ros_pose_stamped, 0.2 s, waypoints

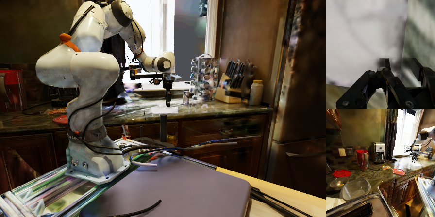R 667 65 17, 0 0 -100, 77 64 -1, 38. Camera -347 -548 295, 81 52 -25, 54 -84 0
pose: {position: {x: 0.6665, y: 0.0646, z: 0.0168}, orientation: {x: -0.424, y: -0.906, z: 0.003, w: 0.001}}
gripper: {position: 0.0377}

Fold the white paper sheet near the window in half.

pose: {position: {x: 0.6637, y: 0.0648, z: 0.0180}, orientation: {x: -0.421, y: -0.907, z: 0.002, w: 0.001}}
gripper: {position: 0.0001}
